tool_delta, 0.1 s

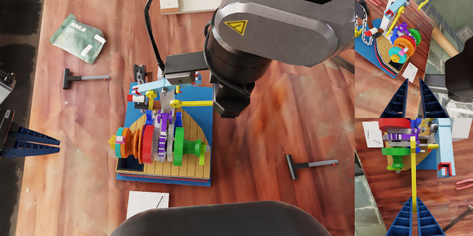R 93 494 229, 2 100 1, 5 -1 100, 7. L -240 530 151, 86 51 -4, 31 -59 -75, 20. Camera 775, 0 93 37, 100 0 0

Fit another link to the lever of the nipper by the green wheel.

R499514498500499504493 L500500500500500500501
